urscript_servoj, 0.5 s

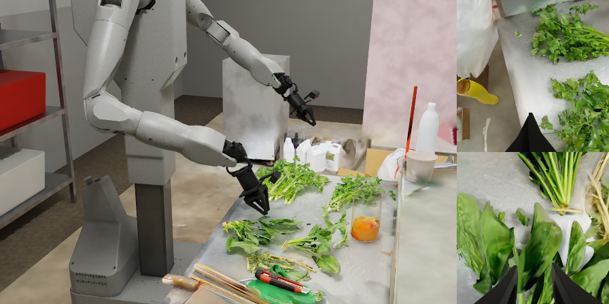R joints 6 -30 13 84 -48 -38 -20, 515 -375 111, 52 -7 -85, -15 -99 -1, 31. L joints 33 51 -66 -86 65 20 -13, 640 233 234, 66 -27 -70, -38 -92 -1, 0. Torso joints -144. Base. Head -17 66. Camera 694 -1955 893, -18 92 -34, 98 19 0
servoj([0.1111, -0.5321, 0.2273, 1.4724, -0.8349, -0.6593, -0.3557]) # right
rq_move(168) # right
servoj([0.5840, 0.8833, -1.1524, -1.5064, 1.1428, 0.3543, -0.2230]) # left
rq_move(255) # left
set_torso([-0.144])
set_base([0.000, 0.000, 0.0000])
set_head([-0.2948, 1.1527])

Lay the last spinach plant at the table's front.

servoj([-0.0207, -0.5776, 0.2824, 1.2845, -0.8082, -0.6129, -0.2329]) # right
rq_move(166) # right
set_head([-0.2944, 1.1538])
